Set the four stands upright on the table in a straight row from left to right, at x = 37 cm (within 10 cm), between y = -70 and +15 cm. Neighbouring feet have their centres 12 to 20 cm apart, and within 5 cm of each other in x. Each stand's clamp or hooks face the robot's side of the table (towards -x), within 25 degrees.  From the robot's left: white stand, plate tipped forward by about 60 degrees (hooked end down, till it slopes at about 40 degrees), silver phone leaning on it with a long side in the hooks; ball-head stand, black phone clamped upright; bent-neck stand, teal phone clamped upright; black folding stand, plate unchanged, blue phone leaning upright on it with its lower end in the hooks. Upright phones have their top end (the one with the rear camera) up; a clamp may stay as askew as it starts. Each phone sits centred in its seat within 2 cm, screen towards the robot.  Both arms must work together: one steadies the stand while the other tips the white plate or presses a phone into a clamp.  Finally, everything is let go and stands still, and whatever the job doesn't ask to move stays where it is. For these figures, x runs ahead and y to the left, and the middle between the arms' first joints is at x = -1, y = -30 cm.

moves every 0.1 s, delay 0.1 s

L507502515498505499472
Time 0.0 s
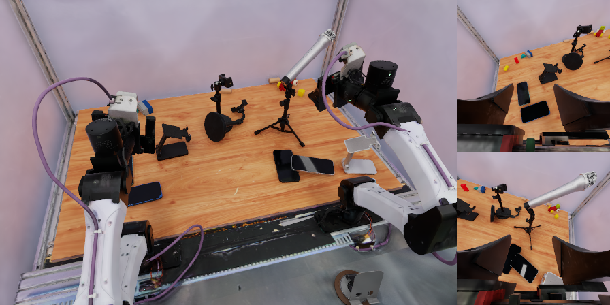C545 R567618436457514589588484545086 L435625401496510599599516502086

L515503530497510499472
L525505550496517498480
L533501562498522498500
L537493567502524497500
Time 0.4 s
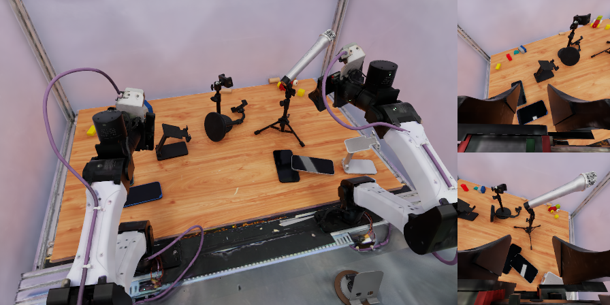C545 R567618436457514589588484545086 L439632410505522597599514491058

L540483569506525496500
L542471570510526496500
L543466570513526496500
L543466570514526495500
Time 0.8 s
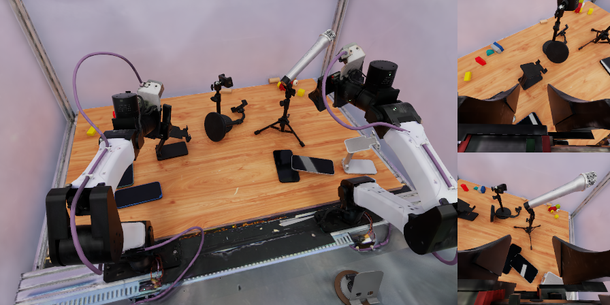C545 R567618436457514589588484545086 L449643431528534590595505469058

L543472569513526495500
L543478568512526495500
L544480567512526495500
L545482566513526494500
